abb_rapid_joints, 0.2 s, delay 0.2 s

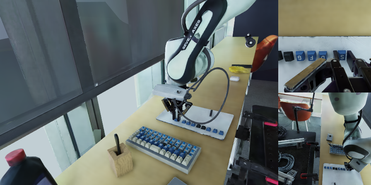R joints 5 47 -9 -107 15 153 78, 617 -47 21, 0 0 -100, 100 -3 0, 22. Camera 352 557 450, 56 -72 -41, -81 -57 -9
MoveAbsJ [5.3,46.9,-9.0,-106.6,14.5,152.6,77.6], vmax, fine, tool0;
g_MoveTo 21.8;

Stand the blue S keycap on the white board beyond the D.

MoveAbsJ [5.9,44.7,-9.8,-107.1,14.1,150.9,78.1], vmax, fine, tool0;
g_MoveTo 22.1;
